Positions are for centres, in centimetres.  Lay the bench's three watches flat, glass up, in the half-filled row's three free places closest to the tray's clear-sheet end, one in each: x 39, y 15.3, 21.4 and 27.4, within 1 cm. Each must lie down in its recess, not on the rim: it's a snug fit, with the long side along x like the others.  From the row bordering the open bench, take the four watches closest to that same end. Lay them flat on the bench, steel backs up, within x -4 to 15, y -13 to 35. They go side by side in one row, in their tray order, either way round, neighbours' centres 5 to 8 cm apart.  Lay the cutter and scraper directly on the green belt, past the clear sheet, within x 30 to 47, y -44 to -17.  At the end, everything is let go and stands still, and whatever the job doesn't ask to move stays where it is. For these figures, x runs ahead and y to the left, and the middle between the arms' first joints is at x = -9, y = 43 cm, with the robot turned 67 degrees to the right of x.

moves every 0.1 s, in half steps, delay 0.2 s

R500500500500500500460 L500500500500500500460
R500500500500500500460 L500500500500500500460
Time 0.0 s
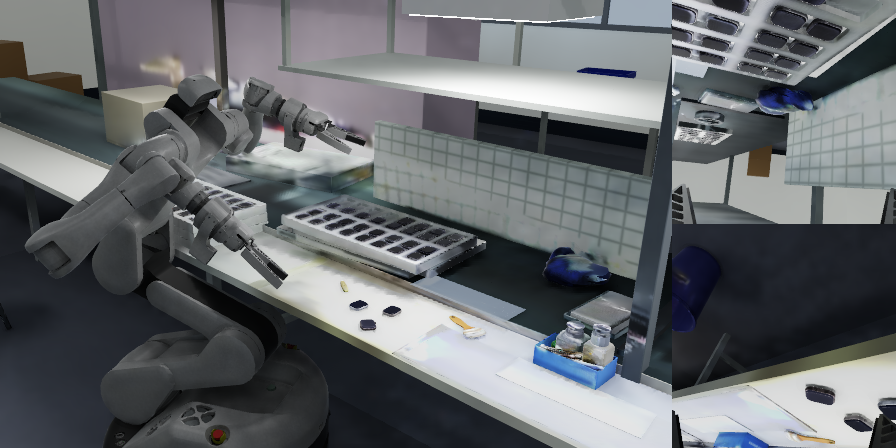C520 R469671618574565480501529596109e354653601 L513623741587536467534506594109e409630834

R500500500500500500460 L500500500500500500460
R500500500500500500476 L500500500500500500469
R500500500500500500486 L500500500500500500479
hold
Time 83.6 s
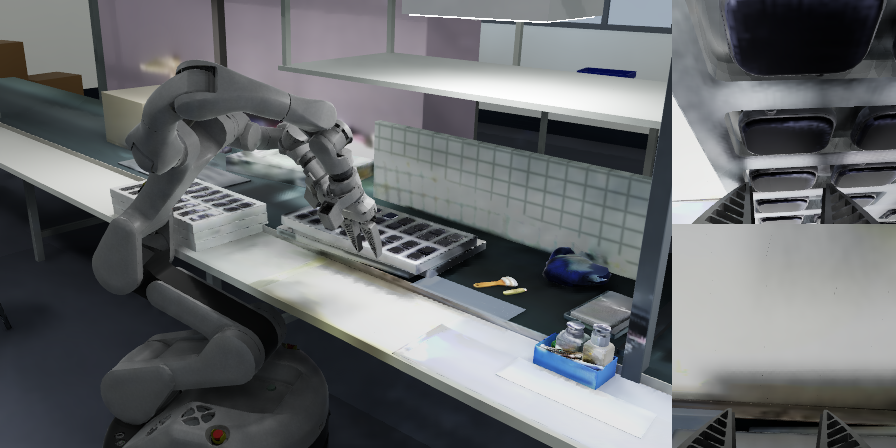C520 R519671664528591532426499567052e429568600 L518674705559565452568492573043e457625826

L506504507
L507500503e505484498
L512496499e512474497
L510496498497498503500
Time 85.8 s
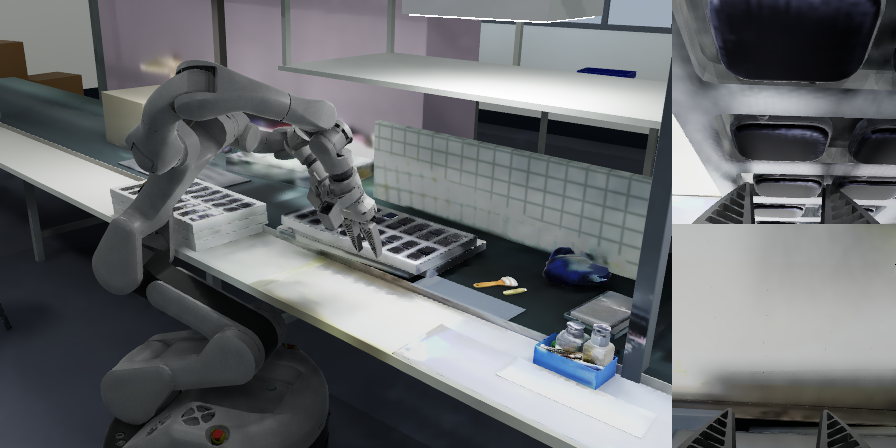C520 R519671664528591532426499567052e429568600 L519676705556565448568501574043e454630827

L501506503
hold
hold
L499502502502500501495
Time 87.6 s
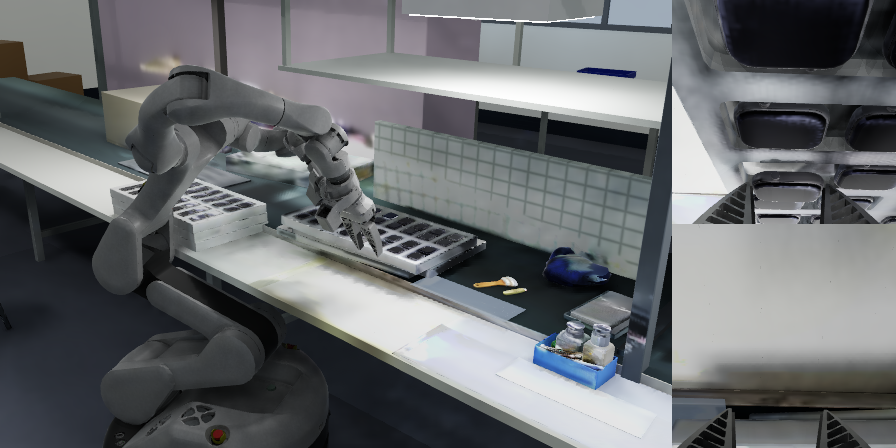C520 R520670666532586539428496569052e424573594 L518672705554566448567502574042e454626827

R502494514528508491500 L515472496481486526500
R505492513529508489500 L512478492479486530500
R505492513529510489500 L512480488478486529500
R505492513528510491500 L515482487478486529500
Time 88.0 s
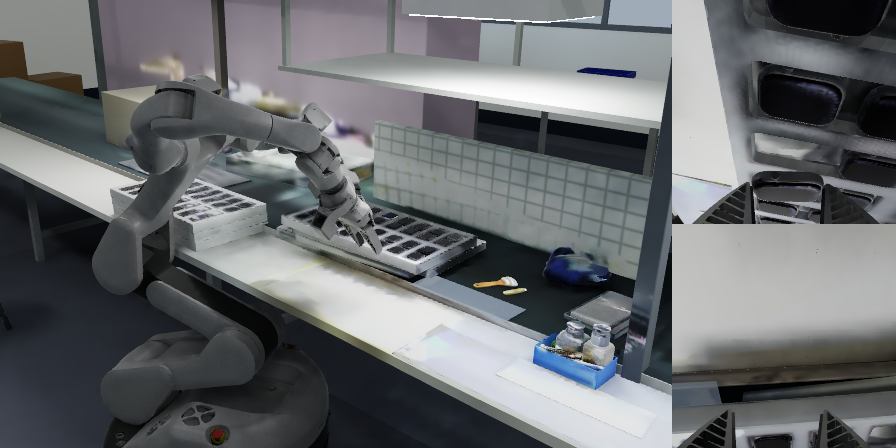C520 R520669668539577551431488571052e417580588 L519669704546569445559523577042e455624827

R505492513528508491500 L514488484479488530500
R504494511529508489500 L516488485479486530500
R503494512531510490500 L517490483479486530500e514510493
R502494514530510492500 L515492483479486530500e515520492
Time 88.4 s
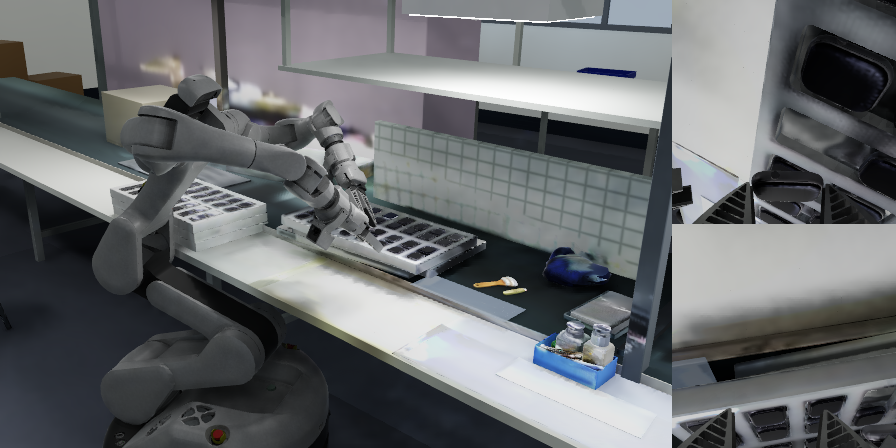C520 R521667670548563562434480572052e408591583 L521667701536570438544546577042e456623827

R501494512528508491500 L519486482478486527500
R501494512528508491500 L518492484480486528500
R503494512530508492500 L517494483479486530500
R501496512528508491500 L518492484479486530500e510528492
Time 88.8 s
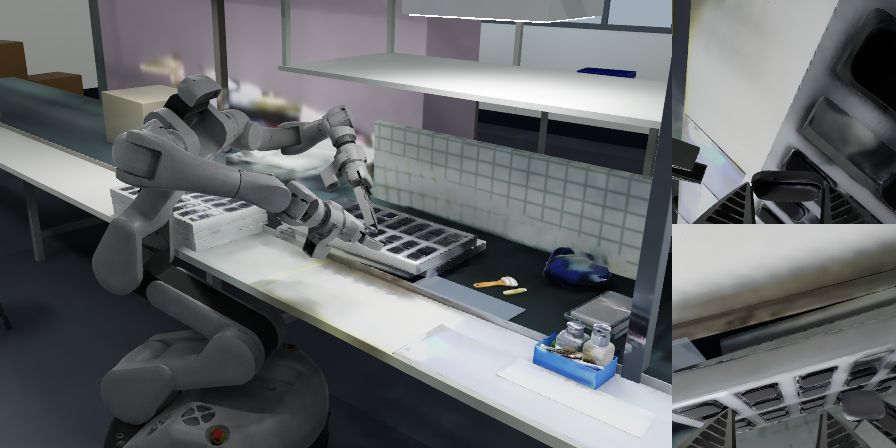C520 R522665673556544570437468571052e400603580 L524667698525567430522566572042e459627825

R502498510528510491500 L517494483478486529500e510534489
R501498512530510492500e489526499 L517490482478486529500
R499500511528508491500e500520500 L515494483479486532500
R504492511527508490500 L518492484480488528500
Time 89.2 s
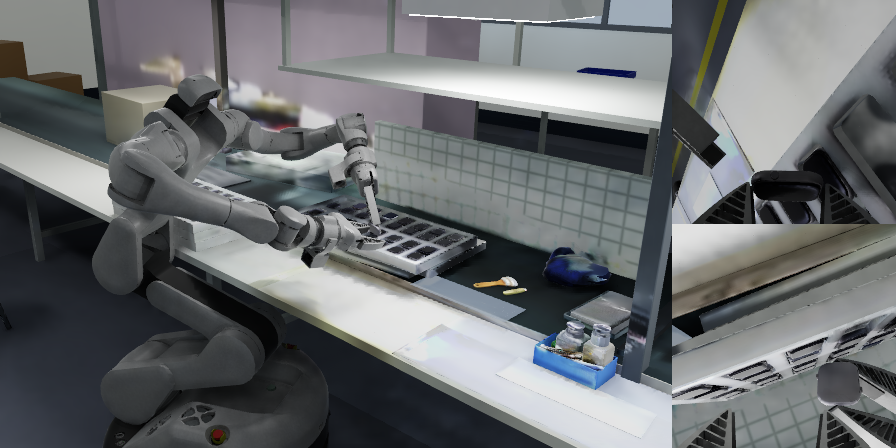C520 R523665675562528573439459568052e397609580 L526667695519562424502577563042e460630824

R503500503518506495500 L513492491488492516500
R501504503517506497500 L511490490488492516500
R505496504520506496500 L510490487484490521500
R503502503518506495500e520514500 L511490490484490519500
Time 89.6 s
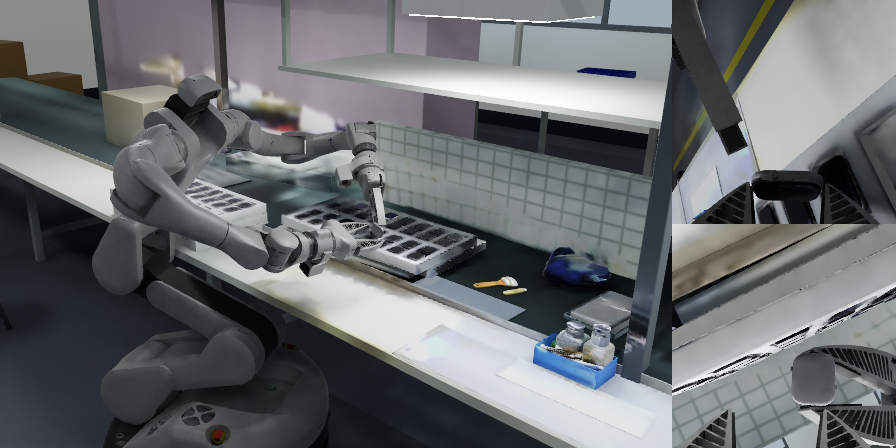C520 R523663677567512573439453563052e398614580 L528666692514555418483583553042e461633822

R503502503515506496500e522512501 L507492490487492518500
R504500506515504496500 L507494490489492519500
R503500503515504496500 L508492493488492516500
R502504501514504498500 L508490493490494513500
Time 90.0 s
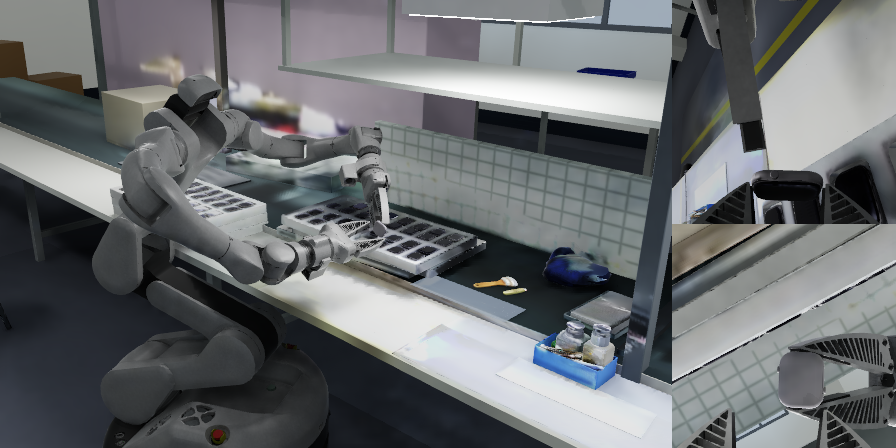C520 R524662678569501572439448560052e401617580 L530665690512550414470584545042e461636822

R502502501512504497500 L507492494491494514500
R504502502511504496500 L507490494492494512500
R502502501510504498500 L507492494493496510500
R502504501510504498500 L504494495493496510500
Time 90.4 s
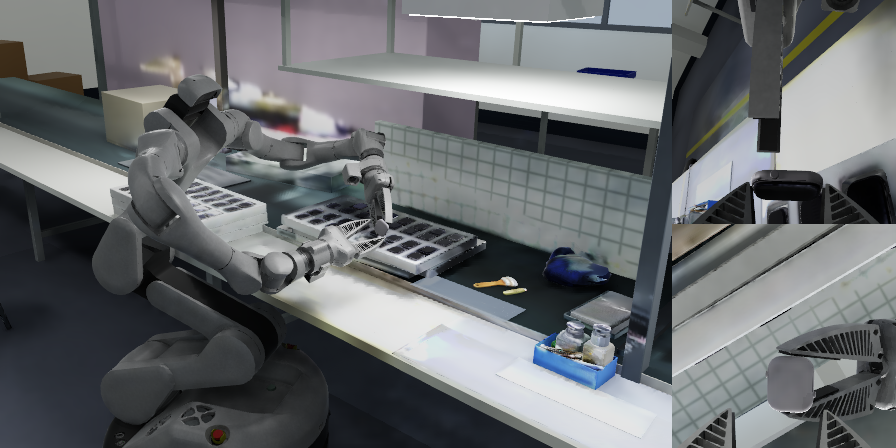C520 R524662679571494570439445557052e403621581 L531664689511546412461583539042e461638821

R503502499510504498500 L506490496493496510500
R502504501509504500500 L504492495493496510500
R503502499507502499500 L503494497495496506500
R503500499505502498500 L503494497495496506500
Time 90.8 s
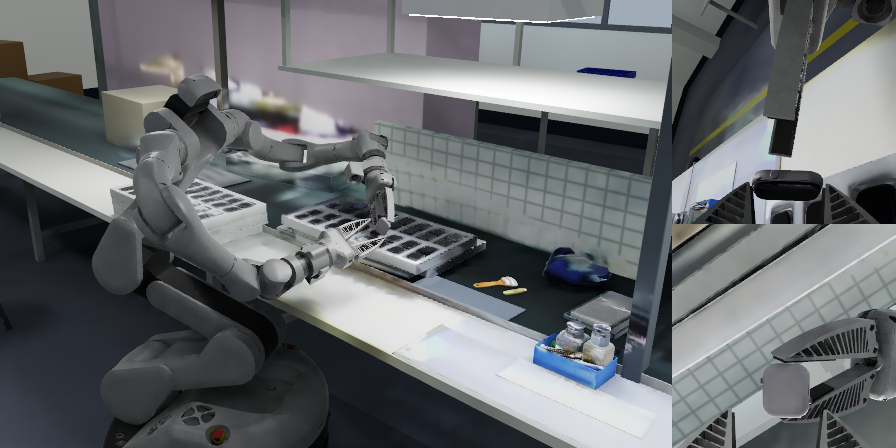C520 R524662680572489569439443555052e405625582 L531663689510543410455582534042e461639821

R503500499505504498500 L503492497494496508500
R504500500507504499500 L504492495494496508500
R504502500507504499500 L504494495494496508500
R502500501507502499500 L503494497494496508500
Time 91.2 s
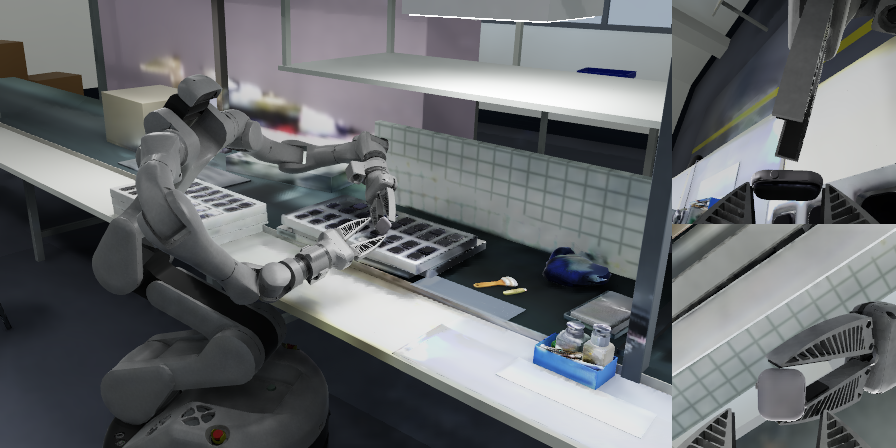C520 R524661680573485567439442554052e406627582 L532662688510541409451581531042e461640821

R502500501507502499500 L503496497494496508500
R504500500505504498500 L503494497494496508500
R504502500505504498500 L503494497494496508500
R505502498 L505494498496496505500
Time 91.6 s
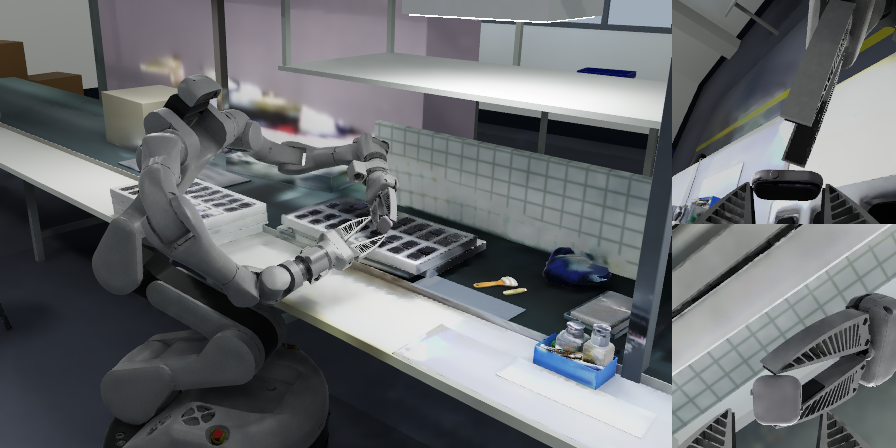C520 R525661681573481565438441552052e408629583 L532662687510538408445579527042e460641820

R502502496 L504494500
R503500495 L503496499
R503500495 L501496498
R502500496 L501496498
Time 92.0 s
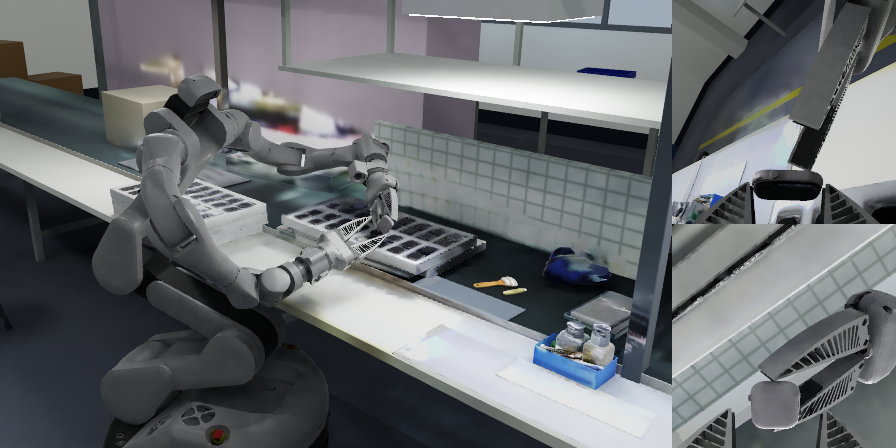C520 R525661682573481565439440552052e409631584 L532662687510537408444579525042e460642820

hold
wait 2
R510498507
R520496514
R522496519
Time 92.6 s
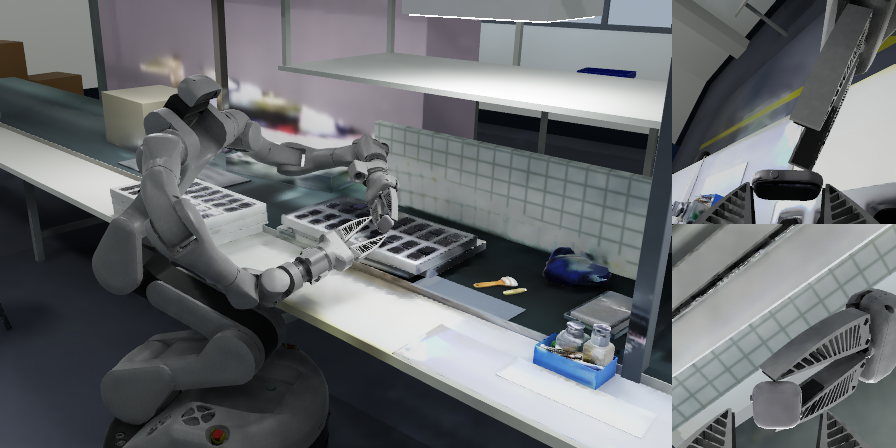C520 R526661682574480564439440552052e410631584 L532661687510536407444579525042e460642820

R521498521
R513500515
R507500510
R506500505
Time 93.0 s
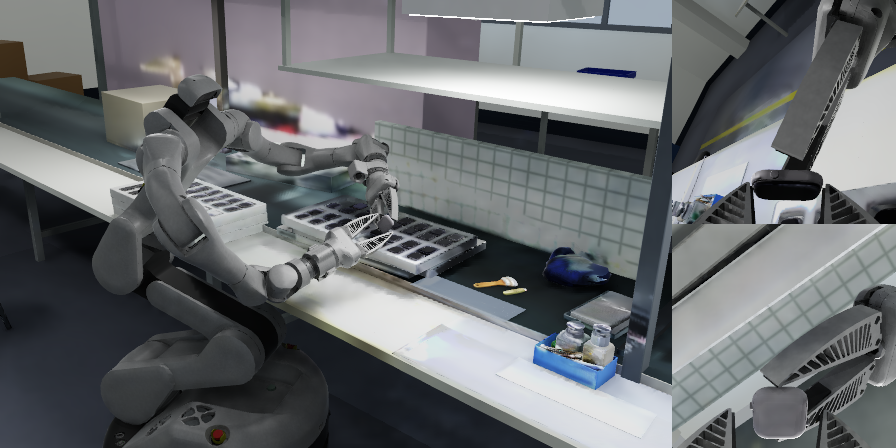C520 R530660685574480565439440552052e413632585 L532661687511536407444579525042e460642820

R505500504503500499495
R501502503502500501495
R498504504500500500492
R499502502500500500492
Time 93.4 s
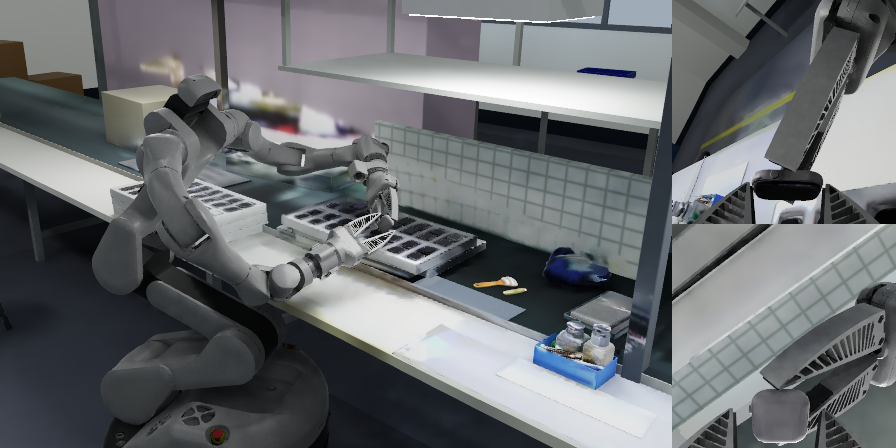C520 R531660685574479564439440551047e414632585 L532661687511536407444579525042e460642820

R498502504500498500492
R497502501500498500492
R499502502499500502492
R500502500499500502492
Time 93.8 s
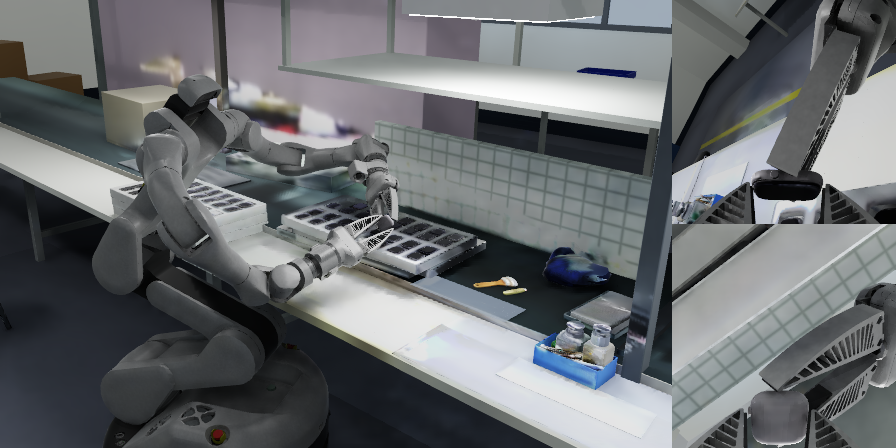C520 R530660685574479564438440551035e415632586 L532661687511536407444579525042e460642820

R500500500500500500495
R500500500500500500495
R500500500500500500506 L500500500500502500514
L500500500500502500513
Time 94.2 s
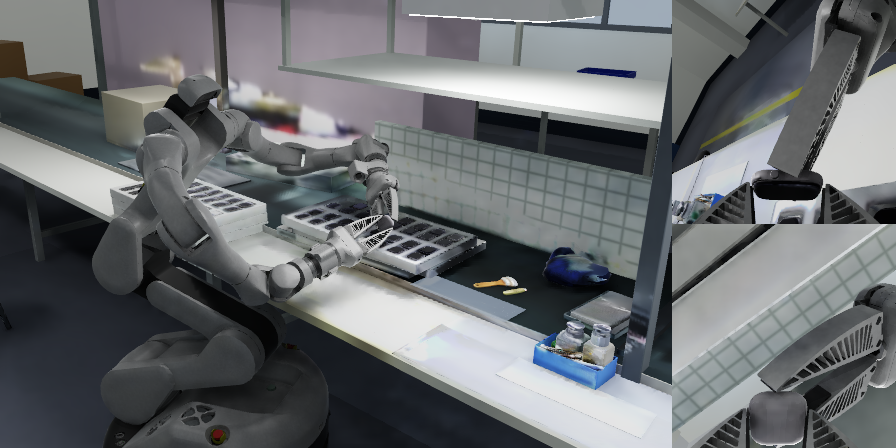C520 R531660685574479564439440551034e415632585 L533661687511536407443579524044e460642820

L499500502502500501508
hold
hold
hold
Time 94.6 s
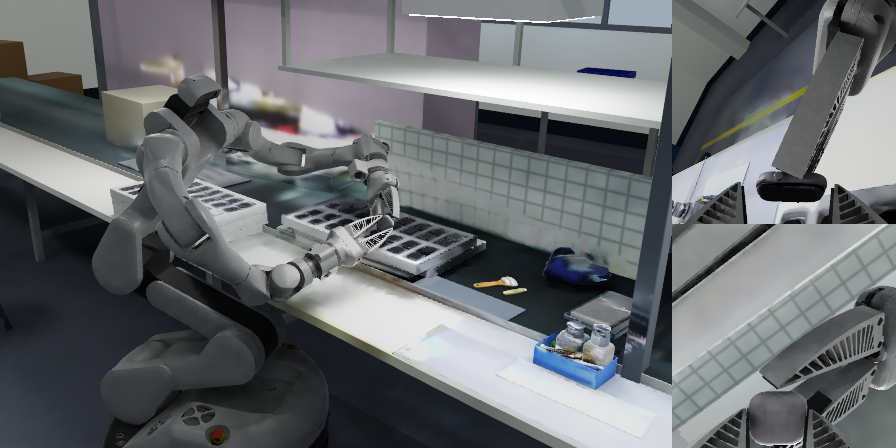C520 R531660685574479564439440551034e414632585 L532661687510536407444579525053e460641820

R491502491495498502500 L503502503505504494500
R483502483488496503500 L504500506511506485500
R481492480486496502500 L507498508515508478500
R482492483480494504500 L505498509516510474500
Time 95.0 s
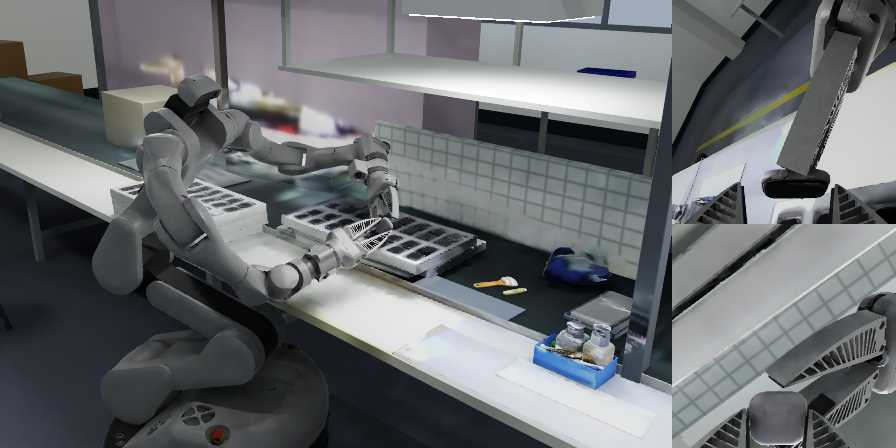C520 R529662684573484566439440553034e412629584 L533661688510539409447580529053e461640820

R480496486475492506500 L507498510518512471500
R484494488473492505500 L505500509521512468500
R483496490473492505500 L506500511521512468500
R483498494472492507500 L500502509521512468495
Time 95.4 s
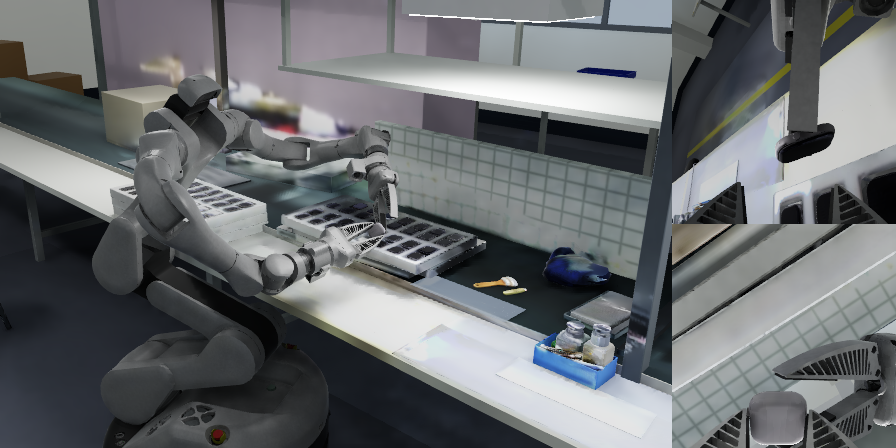C520 R523665681570502572440447560034e403618581 L533662690511550414469584545053e465635820

R485500495472492507500 L498504508521512468495
R484500497471490504500 L496504505521512470492
R483502499471490504500 L497506503521512470495
R484504501472490507500 L497506503521514468500
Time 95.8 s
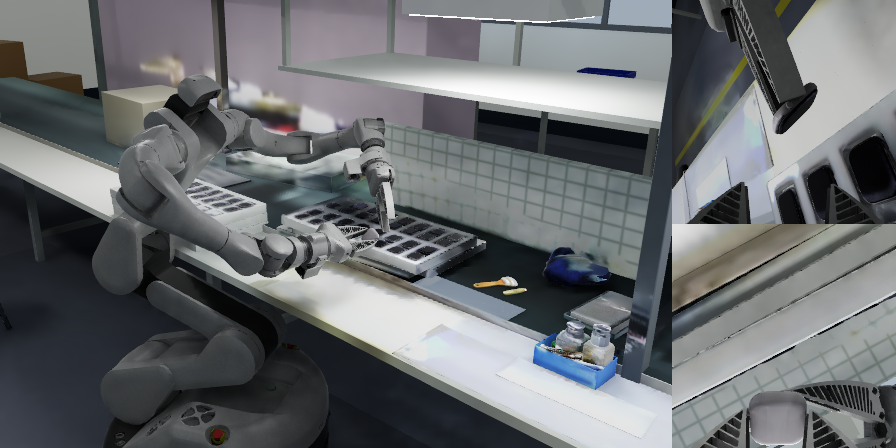C520 R519668680565519574440454565034e398611580 L533663691515558420488581557046e466631820

R483508503472490507500 L497506503521514468500
R483512503471490506500 L497504503520512467500
R483512503471490506500 L497504501519512469500
R484514506472490507500 L496506500521512470500
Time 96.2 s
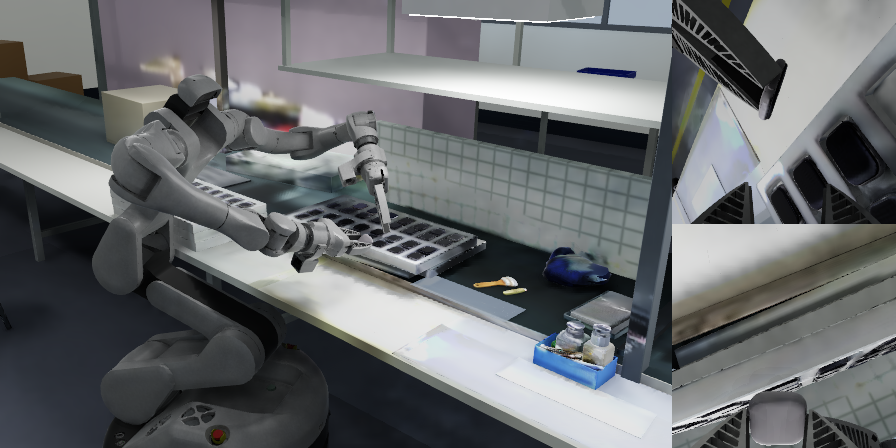C520 R516671680559537572438463569034e398603580 L532665692522565428511572569044e468627820

R484516506473492510500e524466505 L497504501521512468500
R484518506472490509500e530464507 L497502501521514468500
R480522504472490509500 L499504502521514470500
R483522508472490509500 L502502501519512469500
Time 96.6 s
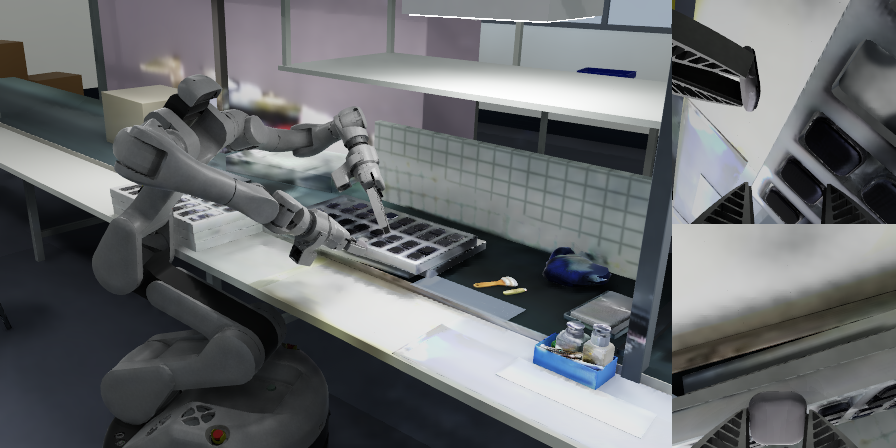C520 R513675680551555566436473572034e403594581 L531667692530570436531557576044e470625819

R483522508472490509500 L500504500520512467500
R484524506472490509500 L498504499521512468500
R485524504472490509500 L499502497519514469500e513482495
R488526503472490509500 L502498496519514469500e511480494
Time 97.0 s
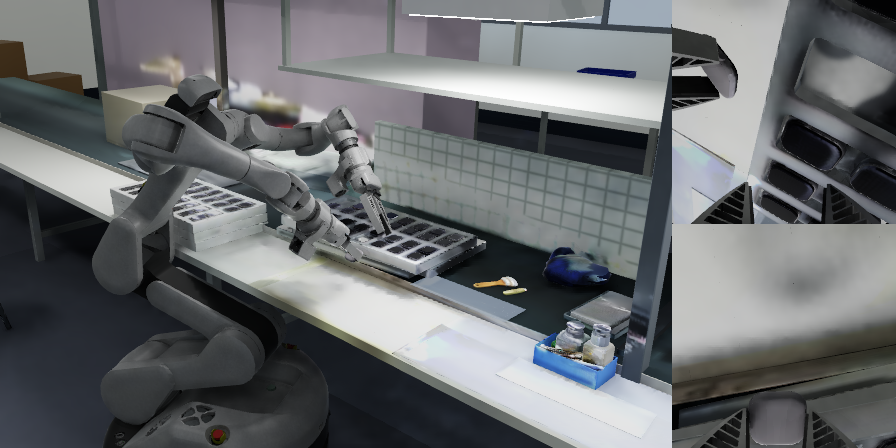C520 R509681682542572555433484572034e414583586 L530669692541572444550534580044e472623818

R488526503472490509500 L500502500519512469500
R488526501471490511500 L503496499520512467500
R488526501469490510500 L499504497521514470500
R490528502472490507500 L503498495516512470500e516490490
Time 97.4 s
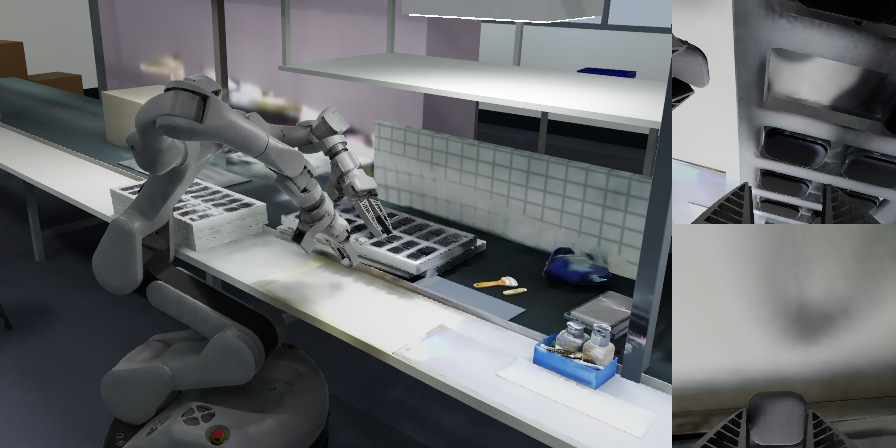C520 R506686682533584542429493570034e426574595 L530671693552570450562510578044e475622816

R490528502477492507500 L502500496515512472500e515486492
R490522502484494506500 L504494500512508479500
R491524505492496503500 L504492500505504489500
R493528506 L503492497
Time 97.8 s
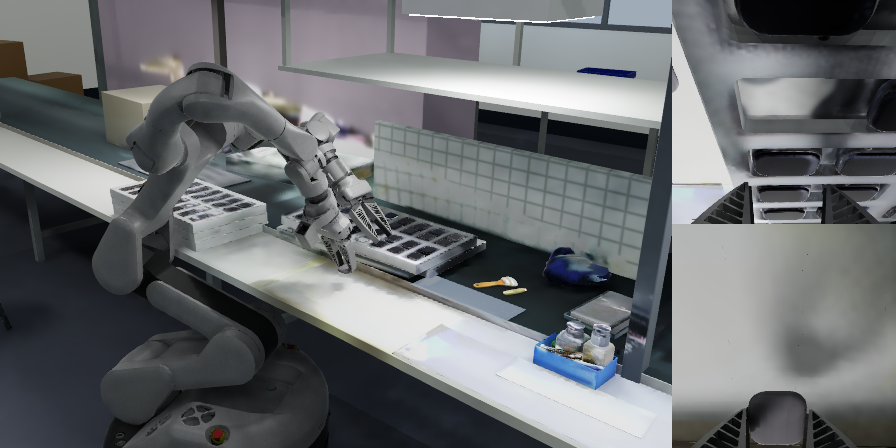C520 R505690682528590532426499567034e434569602 L530673692559566453567493574044e478621814

R492530507 L501496498e501480503
R490530508 Le501478503
R490530507 L505490498
R490530507
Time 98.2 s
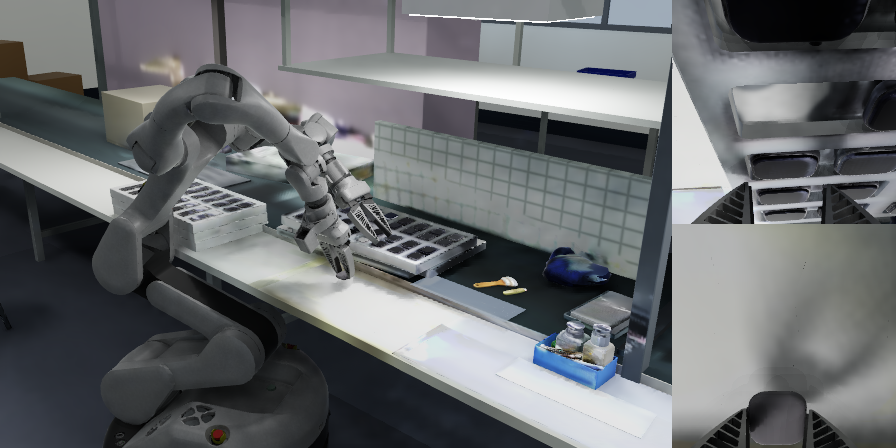C520 R504696683528591531426500567034e437571603 L530672692559565453567491573044e478620814

R493522506 L501504498
R496516505 L502508501
R499508502500500500514 L497512501e499488502
R499504502500500500514 L496512500e502488501
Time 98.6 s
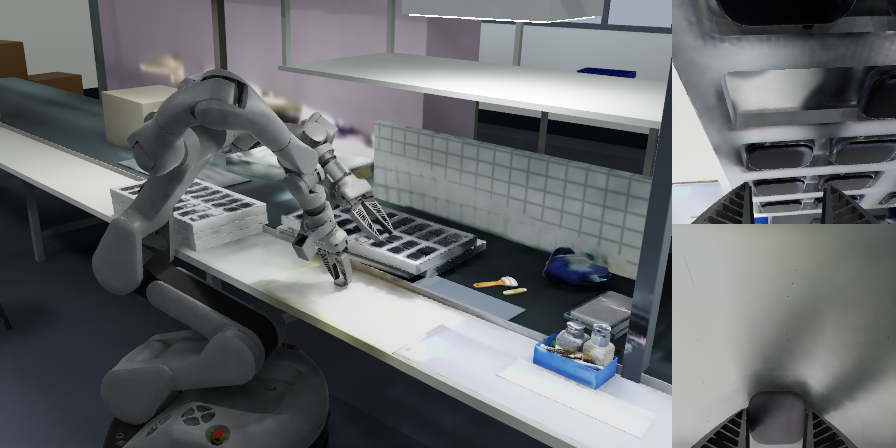C520 R503700684528591531426500567034e438573603 L531672692560565453567491573044e478619814

R499500502501500498508 L497506503
L491508505
R498488499 L491508505
R497478497 L494506504
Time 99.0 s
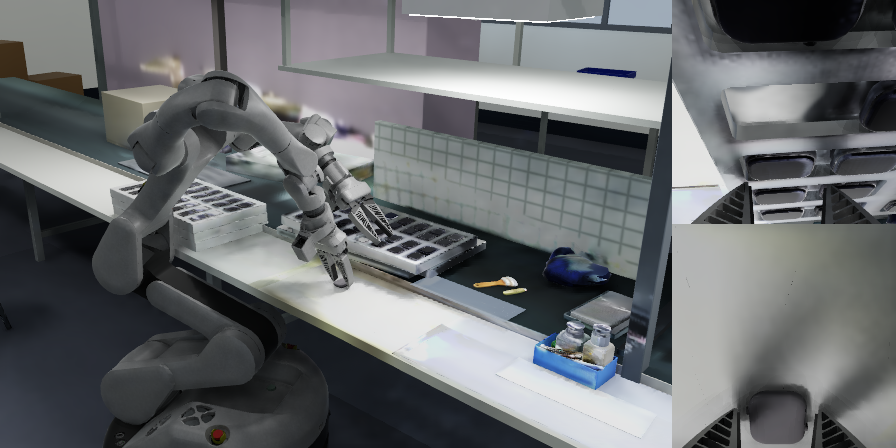C520 R503701684528591531426500567046e438573603 L530674693560565453567491573044e477618815

R495474496 L497504503
R495474496 L497504501
R495476497 L497502501
R496476500 L497502501
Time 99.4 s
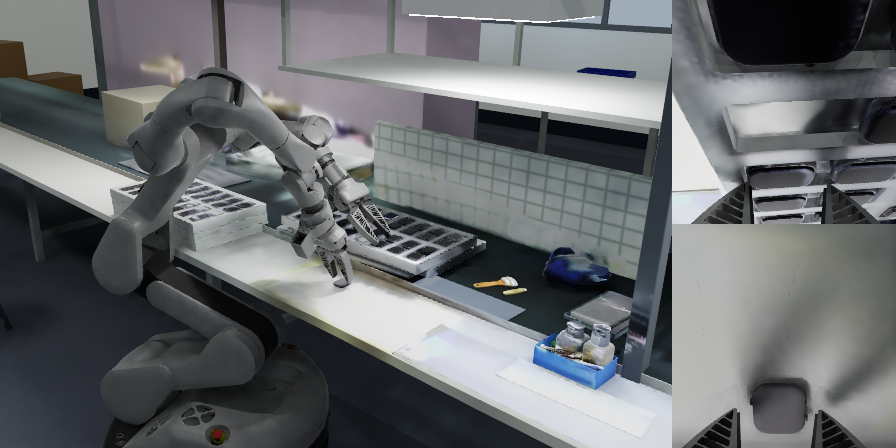C520 R502697683528591531426500567046e436571603 L529674693560565453567491573044e476617816

R496478500 L496502500
R496482500 L496502500
R496484500 L497504501
R496484500 L497504501
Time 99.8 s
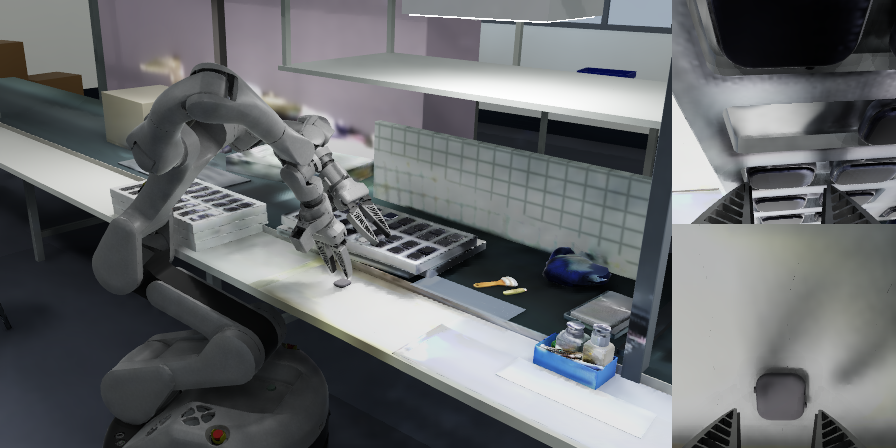C520 R502693682528591531426500567046e434569602 L529674694560565453567491573044e476617816

R496486500 L497502501
R497492503 L498504504e497506503
R497496503 L499504506e493504506
R497496503 L498510510
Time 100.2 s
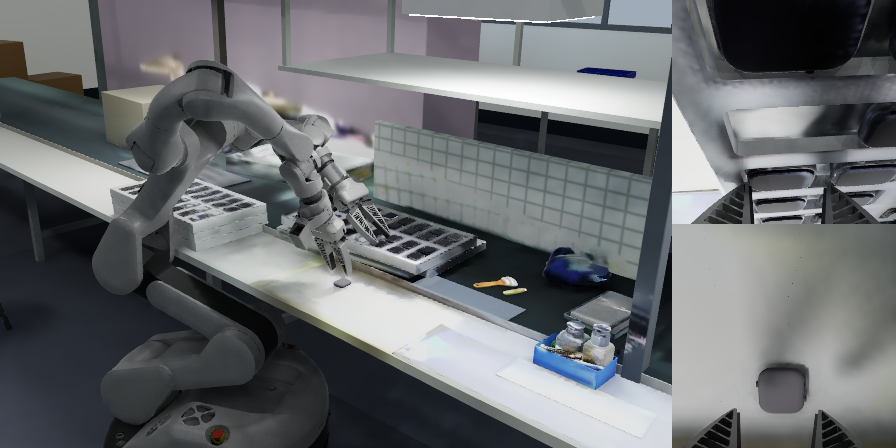C520 R502691682528591531426500567046e433568602 L529674694560565453567491573044e475616817

R497496503 L502506510
R497498503 L504506511
L505504509
L503504508e500516500
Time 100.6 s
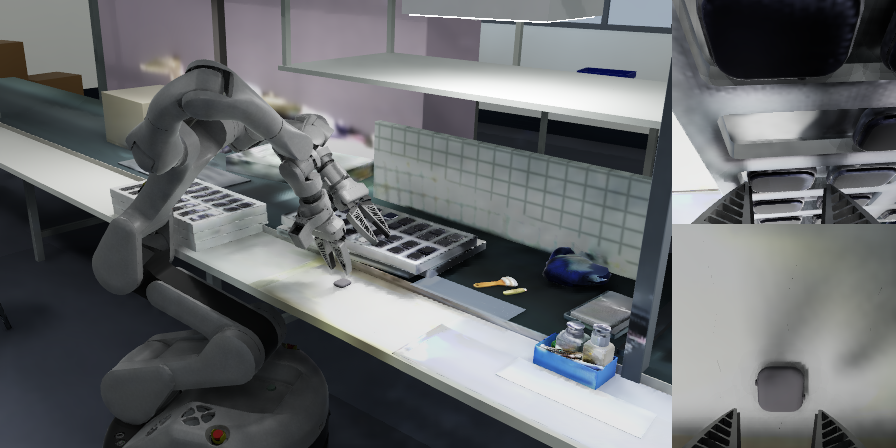C520 R501691682528591531426500567046e432568602 L529675695560565452568492573044e473617818

L505504504e504522495
L497510501
L498506499
L498504499
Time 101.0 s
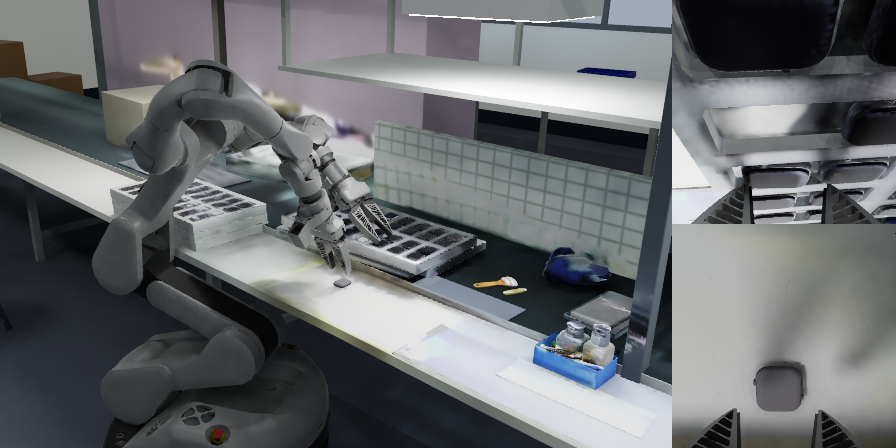C520 R501691682528591531426500567046e432568602 L530674695560564452567491574044e473618818

L500504500
hold
L496504500498500504500
L495504497497500507500e494506504
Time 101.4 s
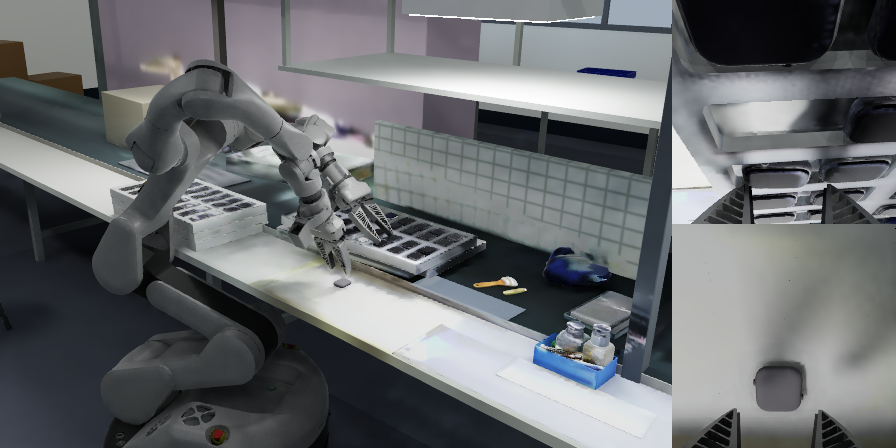C520 R501691682528591531426500567046e432568602 L531674695560564453567491573044e473619818

L495504497494500508500e491508505
L493504497494500508500
L490510498493500510500
L496504498495500506500
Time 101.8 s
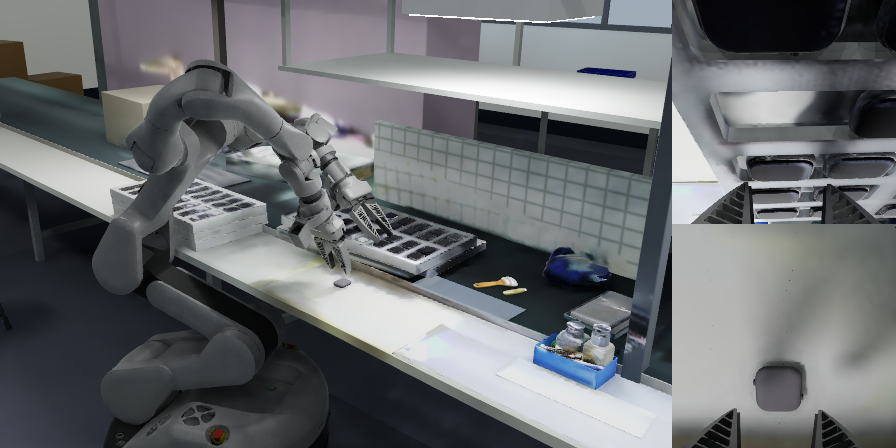C520 R501691682528591531426500567046e432568602 L530674694558565450568497574044e472619818

L498508504e498516499
Le502520496
L496506500
L497504501
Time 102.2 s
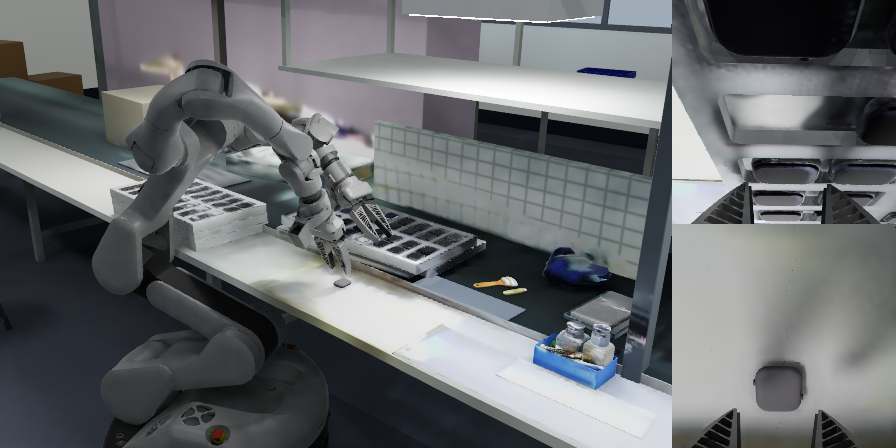C520 R501691682528591531426500567046e432568602 L530674694556565449568500574044e471620819

L499500502
hold
hold
hold
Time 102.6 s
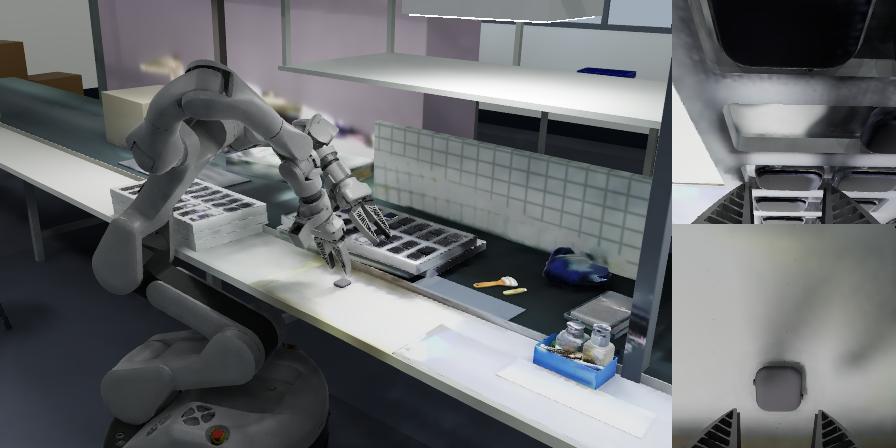C520 R501691682528591531426500567046e432568602 L530674694556565449568500574044e471621819

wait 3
L500504500
L500506500
L503504499
Le503520495
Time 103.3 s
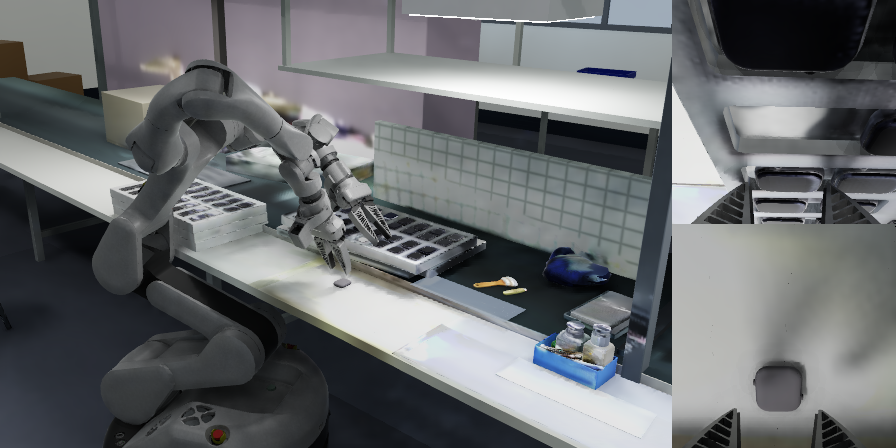C520 R501691682528591531426500567046e432568602 L529675694555566449568500574044e471622819

L503502499e502522496
L500506500
L501506503
L501504503
